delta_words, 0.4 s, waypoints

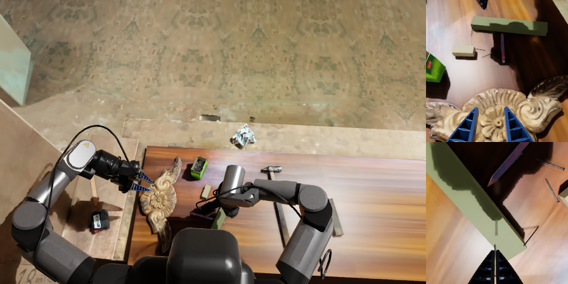R 77 1215 259, -2 100 -5, -47 3 88, 1. L -227 1099 313, 74 64 -20, -26 1 -96, 25. Camera 1326, 2 91 41, 100 -2 0

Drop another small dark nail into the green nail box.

R left 91 up 13 away 135 tipaway 19 ccw 6 tipleft 5 close 1 L right 0 tipaway 0 close 1
